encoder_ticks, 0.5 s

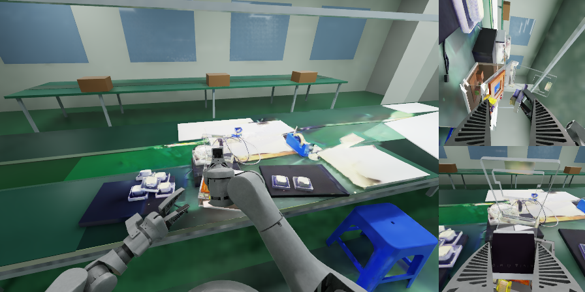R joints -56 2 -35 -111 39 -58 -58, 493 35 213, 85 4 -53, 7 -100 4, 87. L joints 81 37 14 -76 -113 31 -39, 394 169 144, 80 -59 10, -4 11 99, 85. Base. Camera -117 26 685, 87 0 -50, 0 -100 1
1413,2067,1649,781,2492,1393,1383,87,2974,2473,2203,1178,767,2403,1600,85,0,0,2048

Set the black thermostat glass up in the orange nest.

1406,2231,1672,957,2353,1492,1364,77,2999,2522,2183,1141,843,2327,1605,86,0,0,2048
